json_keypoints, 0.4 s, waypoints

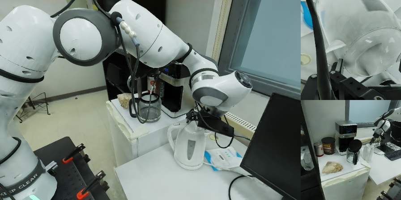R 665 -223 103, 14 44 -89, -61 74 27, 88. Camera 110 -490 576, 59 64 -50, 74 -68 0
{"arm": {"points": [647.7, -275.8, 209.7, 697.5, -262.6, 88.7, 631.7, -182.7, 118.3]}}

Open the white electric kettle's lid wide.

{"arm": {"points": [645.6, -269.6, 212.0, 695.0, -256.9, 90.7, 629.2, -177.0, 120.1]}}
